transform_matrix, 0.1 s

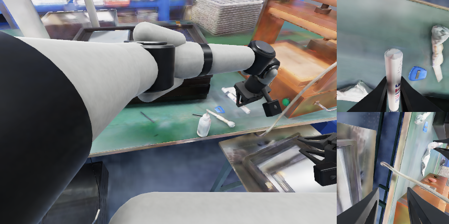R 325 -327 61, 71 40 -58, 51 29 81, 35. L 505 -203 56, 19 8 -98, -40 92 0, 15. Base. Camera 63 60 466, 70 0 -72, 0 -100 0
right matrix: -0.495 0.506 0.707 0.325 0.869 0.291 0.400 -0.327 -0.003 0.812 -0.584 0.061; gripper: 0.035
left matrix: -0.898 -0.396 0.191 0.505 -0.388 0.918 0.082 -0.203 -0.208 -0.001 -0.978 0.056; gripper: 0.015
base: 0.000 0.000 0.000

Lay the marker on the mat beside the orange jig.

right gripper: 0.036
left matrix: -0.901 -0.392 0.187 0.495 -0.384 0.920 0.077 -0.203 -0.202 -0.003 -0.979 0.072; gripper: 0.000
